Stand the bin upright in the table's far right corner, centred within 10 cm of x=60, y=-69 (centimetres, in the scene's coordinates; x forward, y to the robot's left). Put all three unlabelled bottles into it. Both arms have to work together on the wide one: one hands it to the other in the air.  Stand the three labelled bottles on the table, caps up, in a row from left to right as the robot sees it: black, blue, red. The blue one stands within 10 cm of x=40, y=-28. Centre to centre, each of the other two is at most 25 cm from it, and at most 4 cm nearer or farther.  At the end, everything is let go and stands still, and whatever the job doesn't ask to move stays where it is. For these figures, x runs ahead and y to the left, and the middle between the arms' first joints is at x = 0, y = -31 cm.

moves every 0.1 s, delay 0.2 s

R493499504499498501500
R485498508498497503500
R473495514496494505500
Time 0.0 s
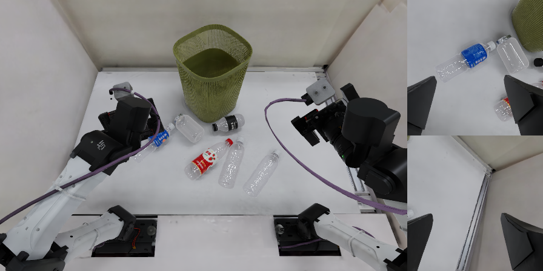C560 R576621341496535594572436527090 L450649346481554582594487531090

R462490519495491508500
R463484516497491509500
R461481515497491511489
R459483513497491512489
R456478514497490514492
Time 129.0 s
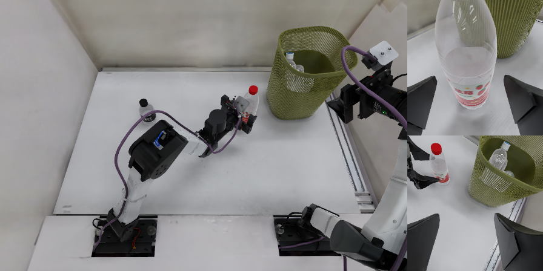C560 R586614349463541583583475550072 L542684386569500572572501431089

L468476480497499505500
L464482480493499510500
L457491483489498515500
L453501486485497519500
L452512487483496522500
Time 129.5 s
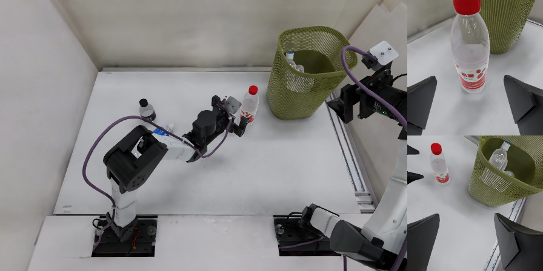C560 R586614349463541583583475550072 L531672377569503572572501431089

L453523485480497525500
L453529484479497526500
L453528484478498527500
L452519486479498525500
L452511486480498524500
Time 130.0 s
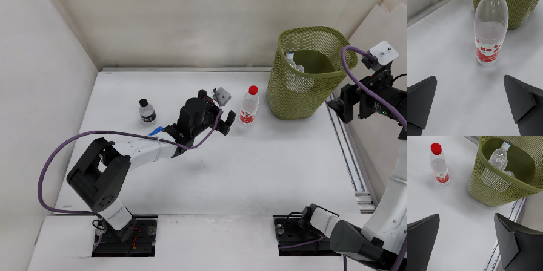C560 R586614349463541583583475550072 L516671374563527573575504434089

L450509484480498524500
L448510482479498525500
L447512481478498526500
L445513479478498527500
L443513478477498527500
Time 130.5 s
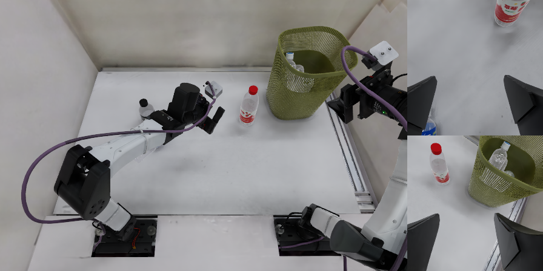C560 R586614349463541583583475550072 L499671372548558566576509436089

L442516478476498528500
L440519479475498528500
L440524478474497529500
L439527476473498530500
L440525475473498530500
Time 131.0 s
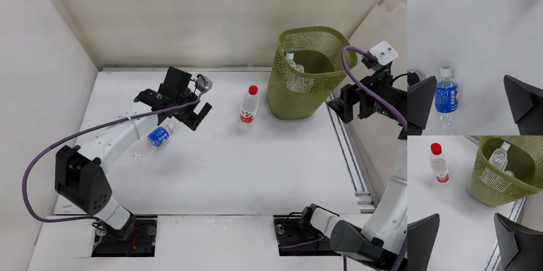C560 R586614349463541583583475550072 L483669369530580553576514436089

L440522477474498529500
L442521478475498527500
L453517480479499522500
L459517481481500520500
L465515483483500518500
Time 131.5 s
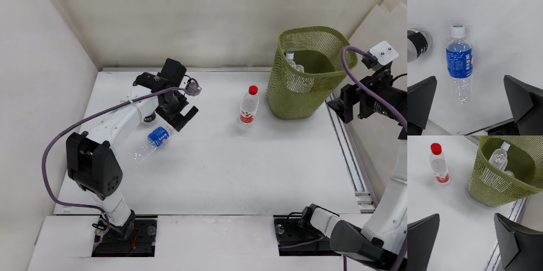C560 R586614349463541583583475550072 L466675365506595532575517436089

L467515485484500516500
L471514487486500514500
L474513488488500512500
L479511490490501511500
L482511491491501510500
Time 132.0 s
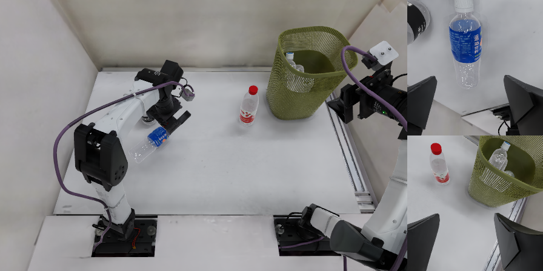C560 R586614349463541583583475550072 L459679363494598520573518434089

L482512492491500509500
L482513492491500509500
L481513492491500509500
L483511491492500508500
L485509490492501508500
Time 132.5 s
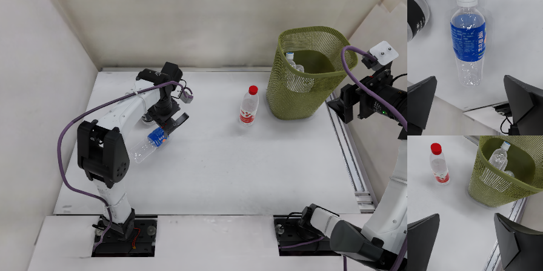C560 R586614349463541583583475550072 L457681363491598518573519434089

L487508490492501507500
L487507489492501507500
L487507490492501507500
L488507490493501506500
L489506491494500506500
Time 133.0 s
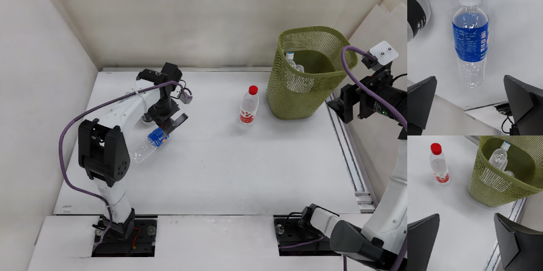C560 R586614349463541583583475550072 L456682364489598517572519434089

L492503493495500504500
L495501494497500503500
L498501496
hold
hold
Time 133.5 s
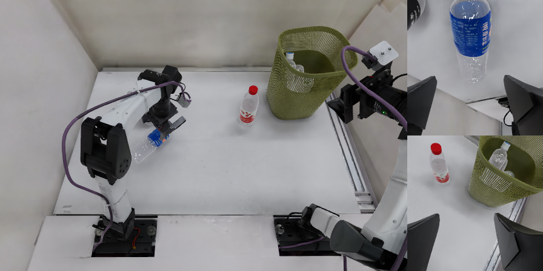C560 R586614349463541583583475550072 L453683361484598511571519432089

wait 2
L500509501
L499517503
L497531503501499498500
L495541505502498498500
L495545508503498497500
L497540511504499497500
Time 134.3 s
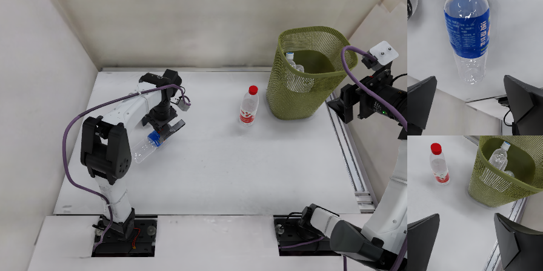C560 R586614349463541583583475550072 L451688360483598508571518432089

L501530513505500497500
L502526513504500497500
L502522511504500497500
L501521509503500497500
L500520507
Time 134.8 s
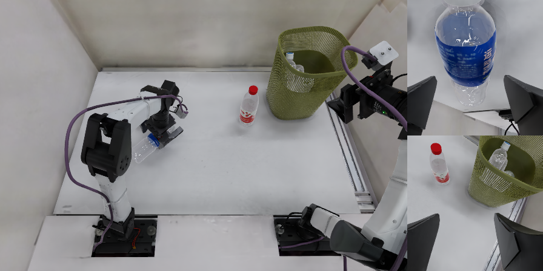C560 R586614349463541583583475550072 L449700361483598509572519433089

L501516506
L502515506
L501514504
L501514504
L500515503
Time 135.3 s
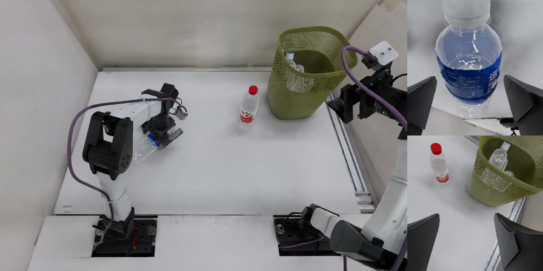C560 R586614349463541583583475550072 L449705362483598510572519434089

L501513503
L501510503
L502507502
L502506502
L501506502
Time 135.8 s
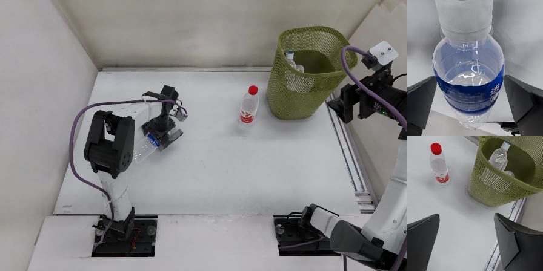C560 R586614349463541583583475550072 L448708363483598511572519434089

L501506501500500499460
L501505501500500499460
L501504500500500499460
L502502500500500499460
L502502500500500499460
